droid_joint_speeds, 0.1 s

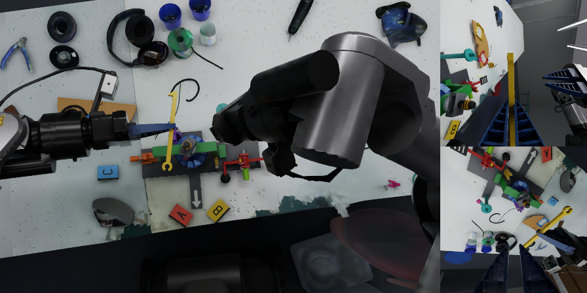R joints -60 -56 29 -118 -79 90 126, 389 -75 324, 22 38 -90, -53 82 21, 15. L joints -43 54 -49 -80 -30 -54 -74, 392 30 257, 7 -97 -22, -6 -23 97, 8. Camera 241 -57 859, 17 -2 -99, -11 -99 0

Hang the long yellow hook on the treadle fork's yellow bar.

[0.00, 0.00, 0.00, 0.00, 0.00, 0.00, 0.00, 0.86, -0.15, 0.11, 0.02, 0.28, 0.06, -0.45, -0.18, 1.00]
